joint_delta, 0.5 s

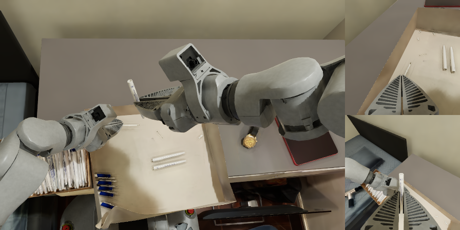R joints 35 -45 -115 -95 121 -49 -3, 610 -30 322, 36 48 -80, 66 -74 -15, 8. L joints 37 29 51 -77 -13 44 -44, 663 20 55, 34 -52 -79, -90 -44 -9, 0. Camera 372 27 881, 34 -19 -92, -14 -98 15

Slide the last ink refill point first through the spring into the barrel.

R500500500500500500500496 L479610564178587632511500
